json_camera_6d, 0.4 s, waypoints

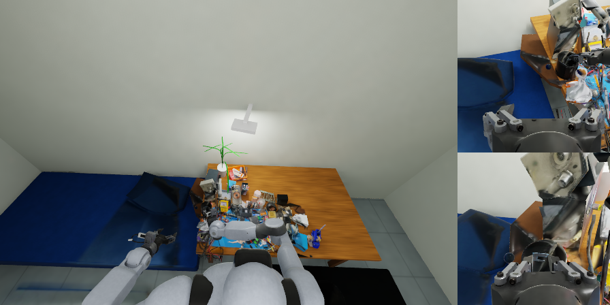R -169 420 1334, -32 -15 93, 95 -9 31, 26. L -360 478 1073, 16 0 99, 97 20 -15, 90. Camera 1364, 3 -69 -72
{"right": {"position": [-0.169, 0.420, 1.334], "rotation": [-0.038, -0.984, -0.172, 0.945, -0.091, 0.313], "gripper": 0.026}, "left": {"position": [-0.360, 0.478, 1.073], "rotation": [0.199, -0.979, -0.031, 0.967, 0.202, -0.154], "gripper": 0.090}}

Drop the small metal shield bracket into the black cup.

{"right": {"position": [-0.171, 0.419, 1.334], "rotation": [-0.036, -0.983, -0.178, 0.945, -0.091, 0.314], "gripper": 0.041}, "left": {"position": [-0.360, 0.478, 1.073], "rotation": [0.200, -0.979, -0.031, 0.967, 0.203, -0.155], "gripper": 0.090}}
